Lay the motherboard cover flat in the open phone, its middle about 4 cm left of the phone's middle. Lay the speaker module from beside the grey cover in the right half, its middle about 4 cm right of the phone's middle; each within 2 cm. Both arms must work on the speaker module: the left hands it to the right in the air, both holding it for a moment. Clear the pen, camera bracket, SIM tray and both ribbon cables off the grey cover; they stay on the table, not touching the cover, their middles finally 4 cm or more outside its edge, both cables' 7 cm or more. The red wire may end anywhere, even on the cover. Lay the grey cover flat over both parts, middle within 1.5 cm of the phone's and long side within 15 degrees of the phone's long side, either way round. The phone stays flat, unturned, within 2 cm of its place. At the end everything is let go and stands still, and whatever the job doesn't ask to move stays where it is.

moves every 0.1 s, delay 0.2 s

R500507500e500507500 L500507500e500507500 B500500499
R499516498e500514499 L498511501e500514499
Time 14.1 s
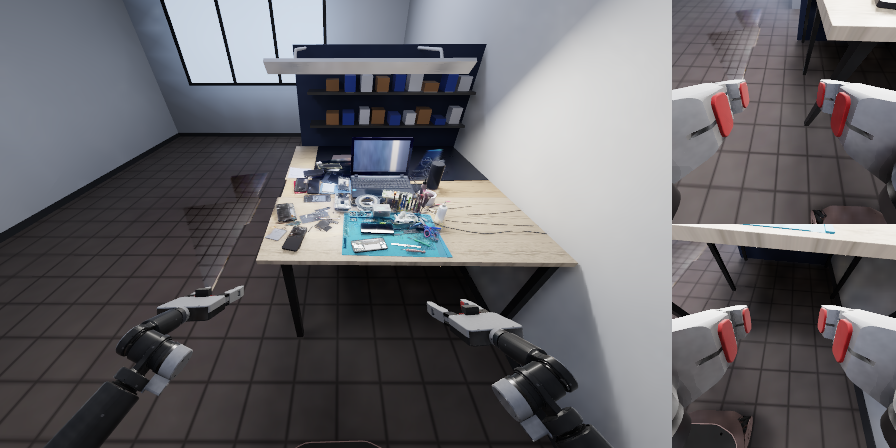C538 R599688366500567575600497503105e605626229 L390687381496566575600503502105e390624244 E500539

R499519498e500518499 L498515501e500518499
R500519499e501518500 L499516501e499518500
R499519499e501518500 L499516501e499517500
R499513499e500511499 L498510501e500511500
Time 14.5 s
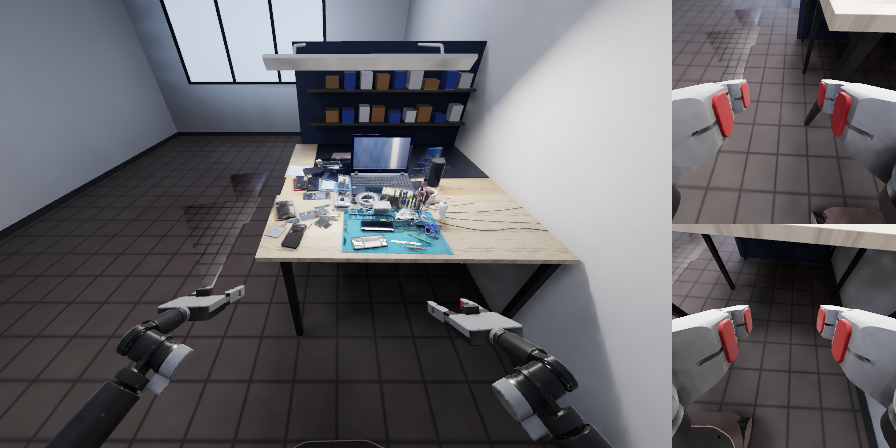C538 R602689369500566575600497503104e608627232 L393688384496566575600503502106e394625247 E500539

R500507499e500505499 L498504501e500505500
R500504498e500503499 L499501501e500503500
R499503498e500504499 L499501501e499504500
R499504499e500505500 L499501501e499505500
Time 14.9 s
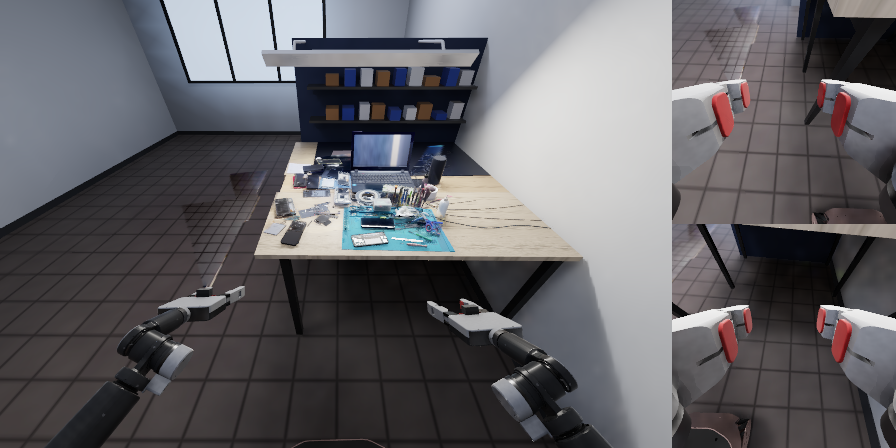C539 R603688368499566575600497504104e610626231 L394688382496567575600503503106e396624244 E500539

R499504499e501506500 L499501500e500506500
R500505498e501505500 L499501501e500505499
R500504499e500504500 L498501501e499504500
R499504499e500505500 L498501501e499505500
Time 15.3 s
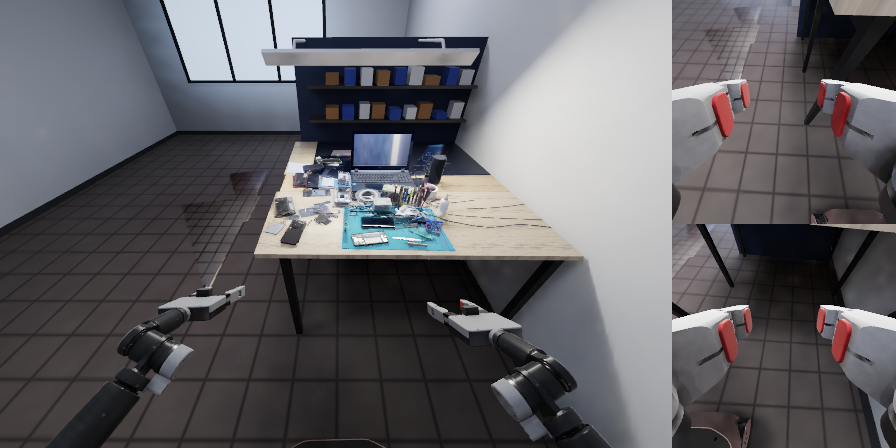C539 R603689368499567575600497504104e610626231 L394687382496566575600503503106e396624244 E500539

R499504499e501506500 L499501501e499506500
R499505499e501504499 L499501501e500504499
R499504498e500503499 L498500501e500503499
R500504498e500504499 L499501501e499504500
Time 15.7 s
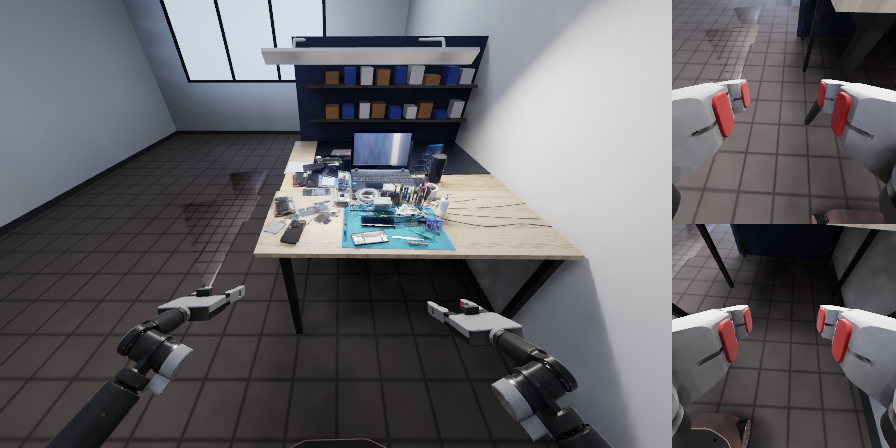C539 R601693364500567575600497502104e606631226 L393692381497566575600503501106e392629244 E500539

R500503499e500504500 Le499504500
Re500504500 Le500504499
Re501504500 Le500504499
Re501504500 Le499504499
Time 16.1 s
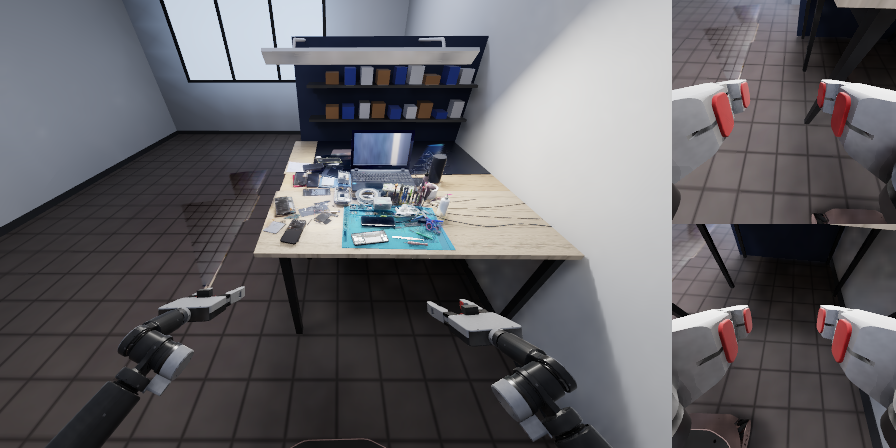C539 R601693364500566575600497502104e606631227 L393693381497567575600503501106e392629244 E500539

R499501498e500504500 Le499504500
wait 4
R488496503500498504500 L504497502500502500500
R476492506500495507500 L508494504500505500500
R468487506499493509500e533494515 L511490506500507500500
R465484506498493511500e540491519 L512489507500508500500
R458480503497491512500 L517486507500510500500
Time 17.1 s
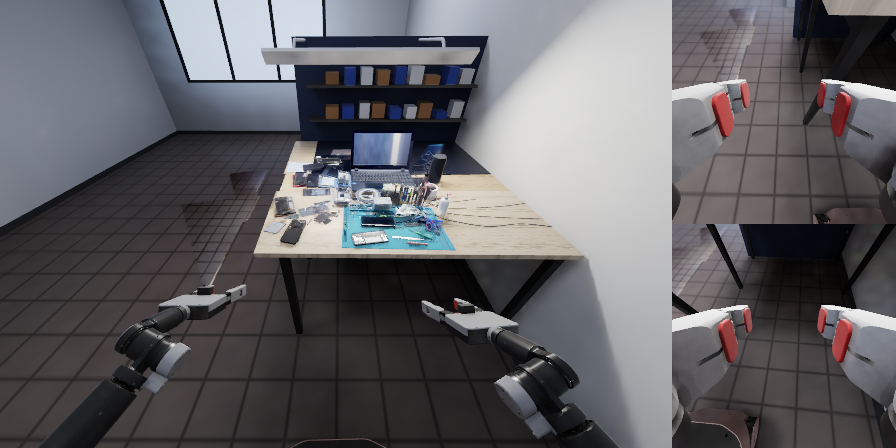C539 R594692364491567574600505507105e610630229 L395690382501566575600503496106e389628245 E500539

R451475500497490514500 L519483506500512500500
R446470492494489516500e542478529 L524478504501516500500
R444465485492487517500e546471535 L527475502501518500500
R447463476489487515500 L529471496500520500500
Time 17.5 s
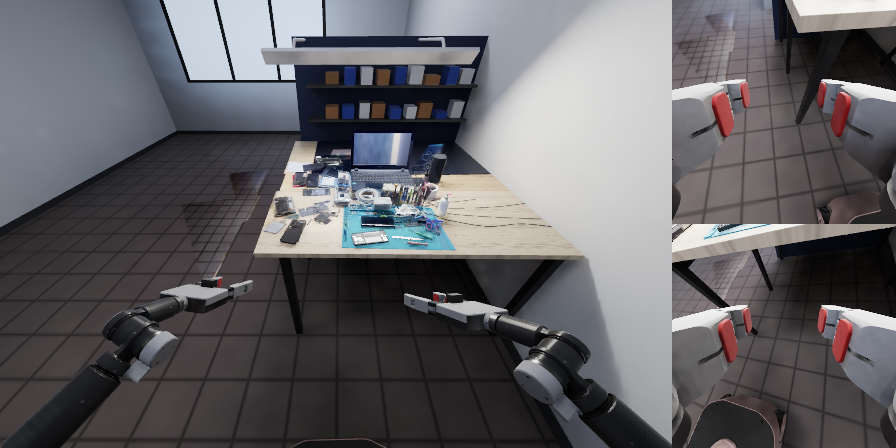C539 R573682365467566567594527519106e625625239 L403684385514566574598502479106e378623250 E500539

R451462470485489514500 L532467491500523500500
R460465464481492511500 L531463481500526500500
R470469460479494508500 L530462471500527499500
R479476457475499505500e504471536 L523460461500527500500
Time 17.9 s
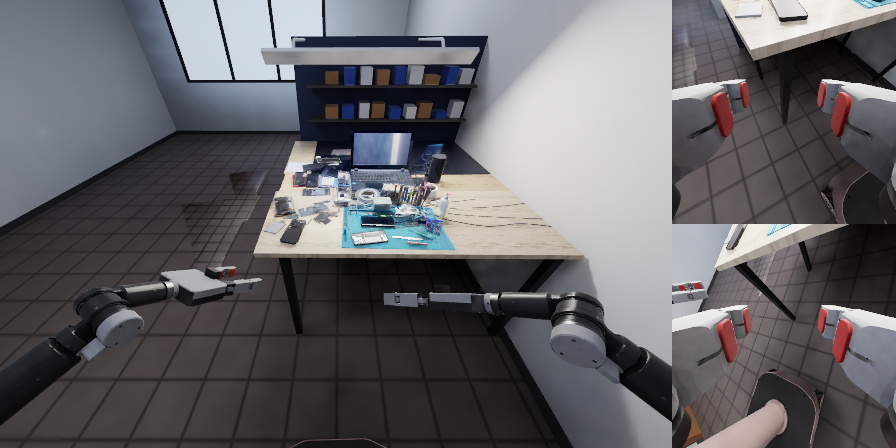C539 R550667352441567545581553526106e638612254 L418671381539566564585502447106e361610257 E500539

R486479459472505501500 L522458453500528500500
R493484462472511497500 L513458446500528499500
R494487463471516495500 L507459442500526499500
R493487465470520493500 L501461440500524499500
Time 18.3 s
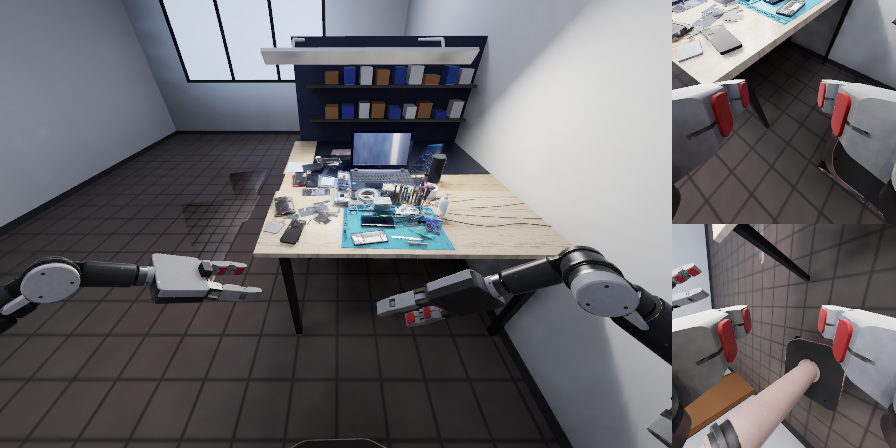C539 R542657333438577517578563498106e639600270 L429654362563566542554502416106e347590262 E500539

R491486468471524492500 L495464440501524499500
R486486472474526492500 L492467445501521499500
R484486475476526492500 L488471448500518499500
R482487479480524493500 L487476455500515500500
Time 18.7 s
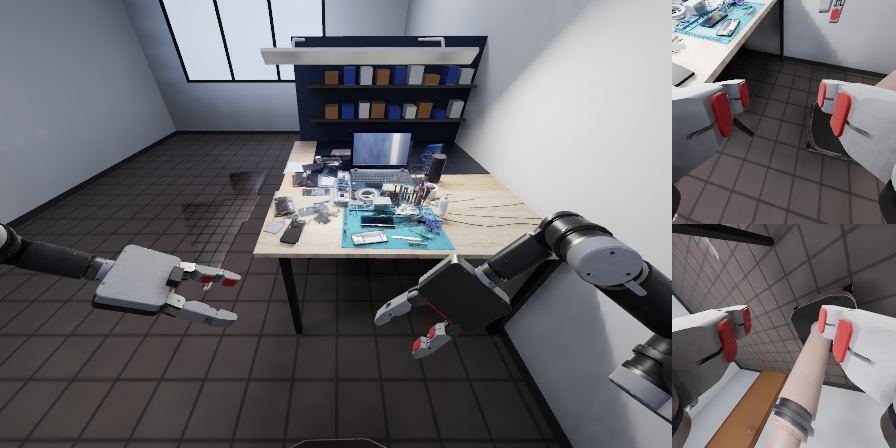C539 R539652317449586498573541445106e630591283 L429638335575565515518502402106e343581262 E500539

R482488484484523494500 L487481462500513500500
R484490488487519495500 L488485470500511500500
R486492491489516496500 L489488474500509500500
R487493493491514497500 L492490479500506500500
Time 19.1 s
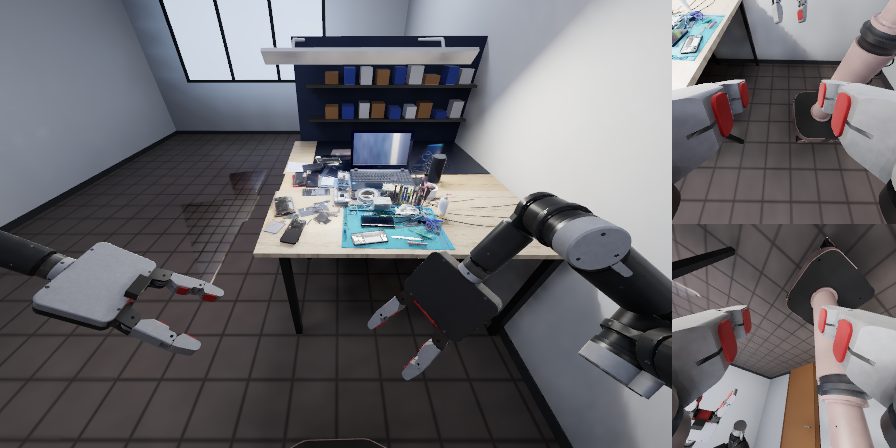C539 R531647308456589489548513414106e620586291 L424628316577564497495502400106e342576262 E500539

R489494495493512497500 L492492483500505500500
R494497497497506498500 L495496491500503500500
R498500499e495504500
Re496505499
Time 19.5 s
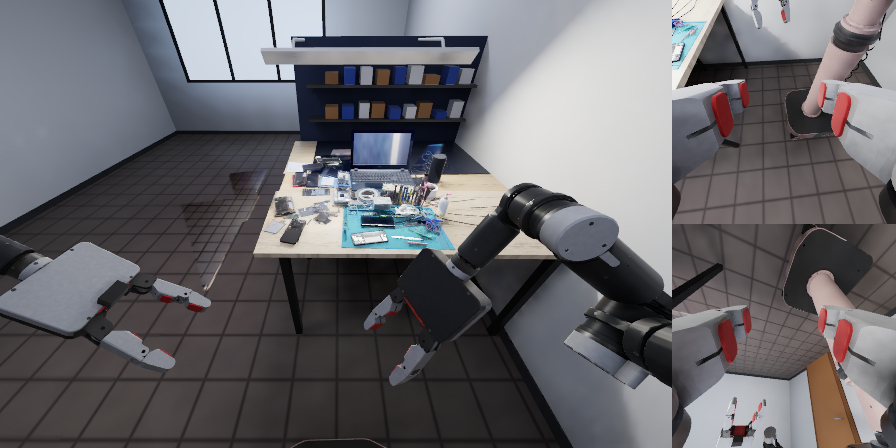C539 R527644306458589486530499405106e615583294 L420624307576564490486501401106e341574261 E500539

hold
hold
hold
B505501497
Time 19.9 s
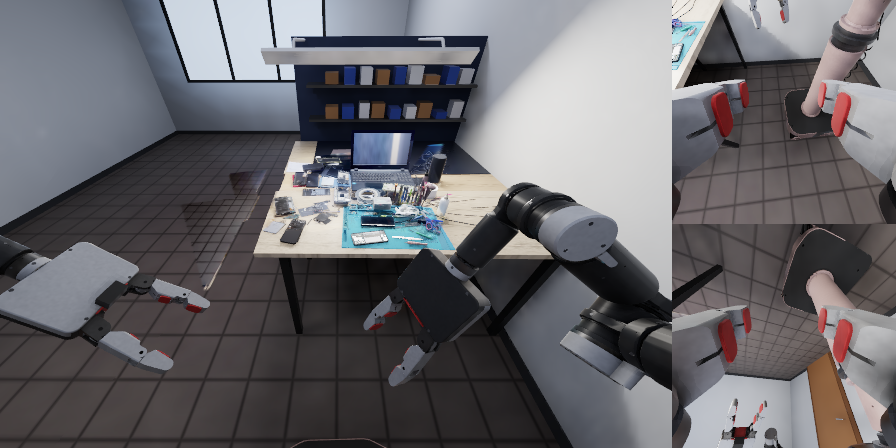C539 R526644305458590486530499405106e613583294 L420624307576564490486501401106e341573262 E500539

B510502495
B514503493
B518504492
B518505492
B519505492
B519505492
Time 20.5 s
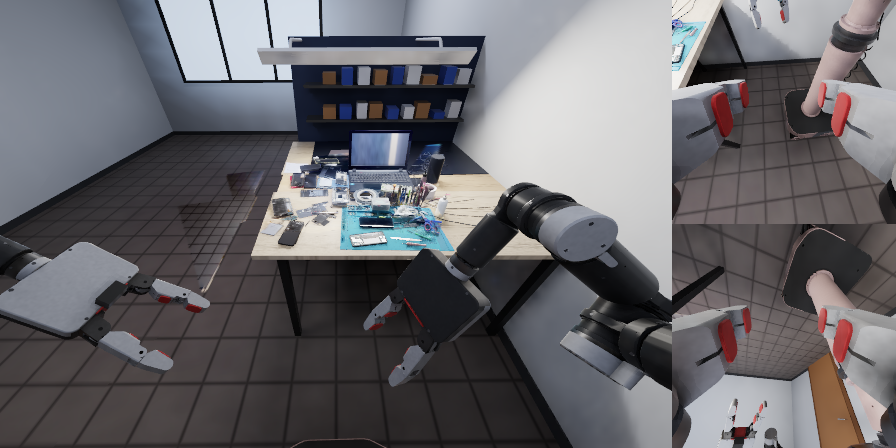C539 R527640307458590486530499405106e614579296 L420620309576564490486501401106e341569263 E500539

B519505491
B518505491
B518505491
B518505491
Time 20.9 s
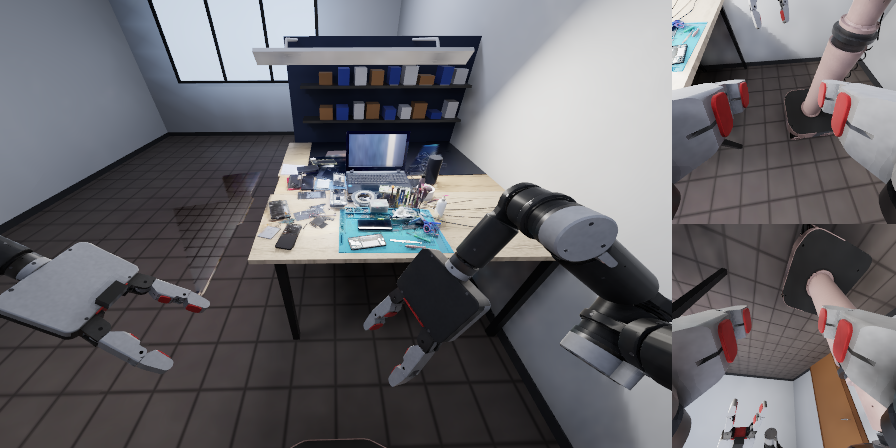C538 R527642309458590485531499405106e614581299 L420622309576564491487501401106e342571263 E500539

B518505492
B519505492
B519505491
B519505491
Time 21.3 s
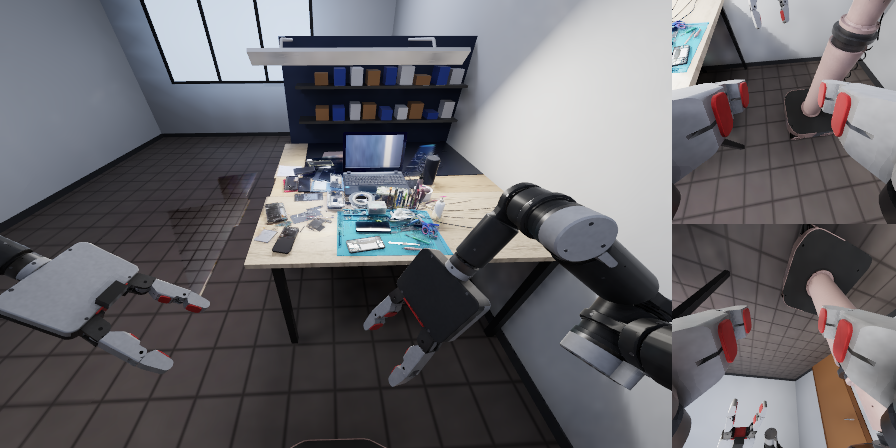C538 R528641309458590486530499404106e615581297 L421621311576564489485501401106e342570266 E500539

B518505491
B518505491
B518505492
B518505492
